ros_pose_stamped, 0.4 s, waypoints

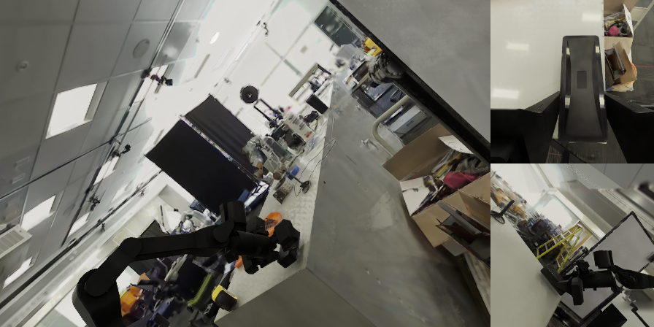R 460 159 41, 51 30 -81, 50 -87 0, 44. Camera 152 -529 342, 54 84 -7, 52 -40 -76
pose: {position: {x: 0.4600, y: 0.1588, z: 0.0409}, orientation: {x: -0.918, y: -0.246, z: -0.301, w: 0.080}}
gripper: {position: 0.0436}

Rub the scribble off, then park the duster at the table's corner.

pose: {position: {x: 0.4588, y: 0.1588, z: 0.0226}, orientation: {x: -0.917, y: -0.248, z: -0.301, w: 0.081}}
gripper: {position: 0.0000}
